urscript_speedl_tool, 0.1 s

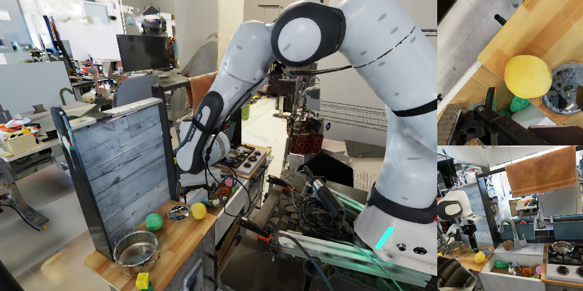R -84 581 682, 1 100 0, -97 1 -22, 85. Camera 669, 0 44 90, 100 0 0

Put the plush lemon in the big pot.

speedl(in_tool([-0.002, -0.003, 0.004, 0.00, 0.00, 0.00]), a=5)
rq_move(1)
